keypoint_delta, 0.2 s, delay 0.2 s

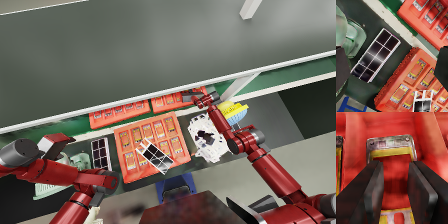R 154 882 434, -7 78 62, 99 0 10, 20. L -460 605 29, -8 96 26, 57 -17 81, 78. Camera 904, 0 95 31, 100 0 0

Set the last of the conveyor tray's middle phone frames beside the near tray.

R501487500492499501508499503
